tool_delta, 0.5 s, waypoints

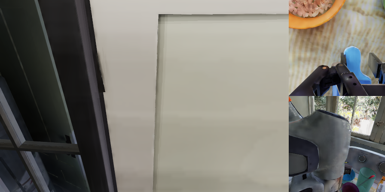R 763 956 996, 0 100 0, 14 0 -99, 40. Camera 1011, 0 48 88, 100 0 0

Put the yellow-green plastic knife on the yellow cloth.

R502490455500500497501
